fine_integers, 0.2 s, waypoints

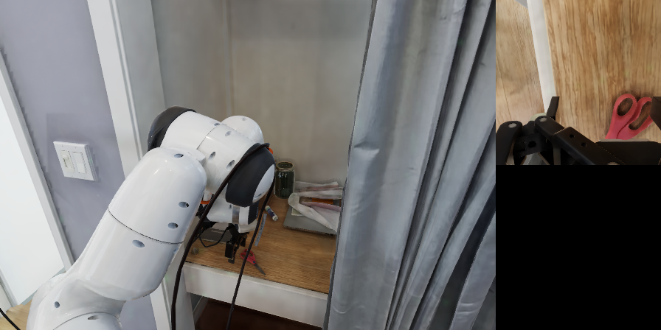R 564 169 34, -2 9 -100, 98 20 0, 88. Camera -72 -339 771, 74 52 -43, 57 -82 -2
56399,16917,3352,-19414,-23773,-877,8840

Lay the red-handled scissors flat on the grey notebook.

57115,15332,3061,-21247,-22211,-966,8840
